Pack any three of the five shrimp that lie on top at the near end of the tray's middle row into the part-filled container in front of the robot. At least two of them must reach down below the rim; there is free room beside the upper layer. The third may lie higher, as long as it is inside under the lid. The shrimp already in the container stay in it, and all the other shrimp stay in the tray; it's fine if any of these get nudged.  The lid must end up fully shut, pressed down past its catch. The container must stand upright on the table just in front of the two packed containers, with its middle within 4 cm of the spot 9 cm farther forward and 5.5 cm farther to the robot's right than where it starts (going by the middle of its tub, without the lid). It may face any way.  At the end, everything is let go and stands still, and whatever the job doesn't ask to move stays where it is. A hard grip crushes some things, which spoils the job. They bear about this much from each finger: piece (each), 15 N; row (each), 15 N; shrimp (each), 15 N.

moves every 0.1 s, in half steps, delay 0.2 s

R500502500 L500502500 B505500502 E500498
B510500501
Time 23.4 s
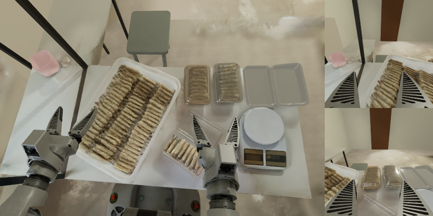C572 R531651287508541591600500492118e507632130 L415651296507542590600498493119e393632140 E500539

B514500500
B518499500
B520499500
B521499500
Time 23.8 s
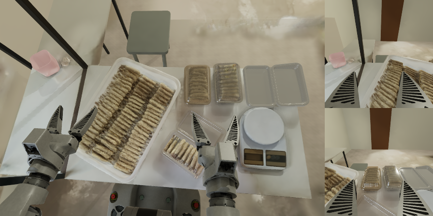C572 R531651288508541591600500492118e507632132 L415651297507542590600498493119e393632141 E500539

B521499500
B521499500
B521499500
B521498500
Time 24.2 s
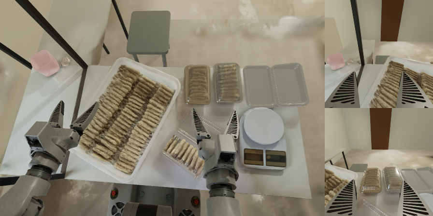C572 R531651293508541591600500492118e508632137 L415651302507542590600498493119e394632146 E500539

B521498501
B521498500
B521498500
B521498500
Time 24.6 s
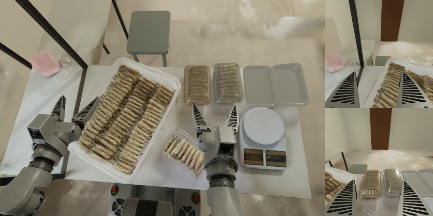C572 R532651298508541591600500492118e508632141 L415651307507542590600498493119e394632151 E500539

B521498500
B521498500
B521497500
B521497500
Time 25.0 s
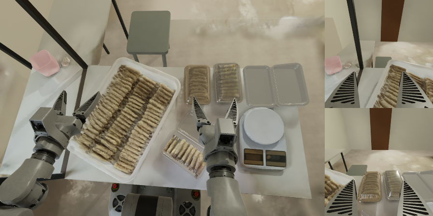C572 R532651303508541591600500492118e508632146 L416651312507542590600498493119e394632156 E500539

B521497500
B521497500
B521497500
B522497500
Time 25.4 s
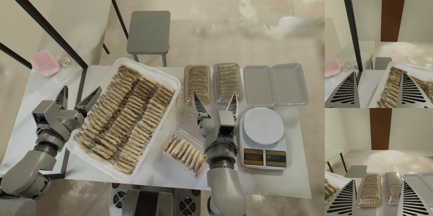C572 R532651308508541591600500492118e509632151 L416651317507542590600498493119e395632161 E500539

B522497500
B522497500
B521498500
B521498500
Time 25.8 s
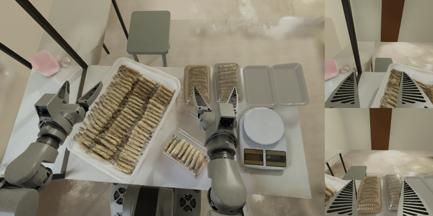C572 R533651313508541591600500492118e509632156 L417651322507542590600498493119e396632165 E500539

B516498500
B511498500
B507498500
hold
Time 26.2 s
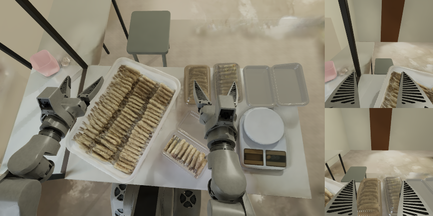C572 R533651317508541591600500492118e510632161 L417651326507542590600498493119e396632170 E500539

hold
hold
R469504484492490497460 L500470496504500500500
R437506469485480493460 L499440490508500499500
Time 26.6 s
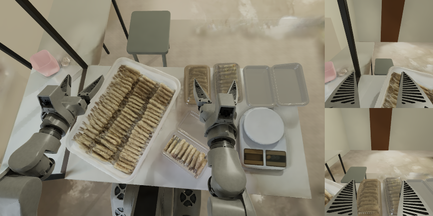C572 R534651318508541591600500492118e510632162 L417651327507542590600498493119e396632171 E500539

R412510453479472490460 L499412482512500501500
R399510443477468488480 L498396476516500501500
R393508440475466486490 L498386474518500501500
R391508438473464486500 L496384474518500501500
